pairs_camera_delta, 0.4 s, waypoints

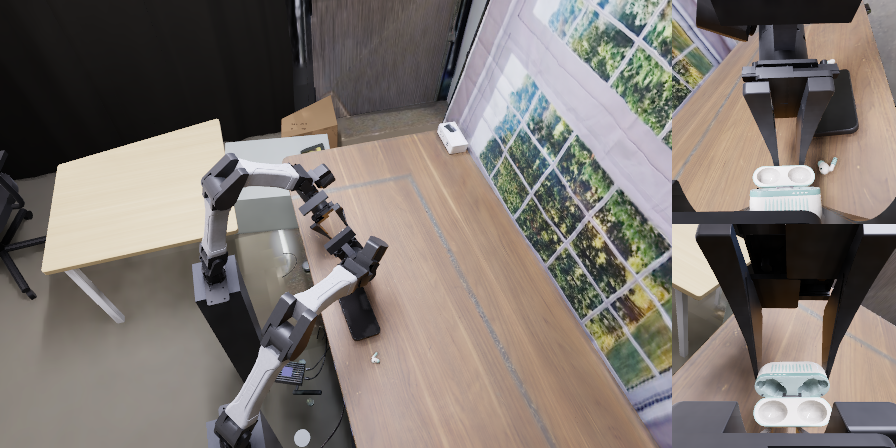R 48 83 1334, -31 -42 85, 77 -63 -3, 20. L 16 31 1342, 60 79 -12, -79 61 6, 57. Camera 1197, 0 -59 -80

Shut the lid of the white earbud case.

R: position x=-9 y=-21 z=-23 rotation rx=+0.9 ry=+1.2 rz=-0.7 grip=-1 | L: position x=+0 y=+1 z=+0 rotation rx=+0.0 ry=+0.1 rz=+0.0 grip=-41
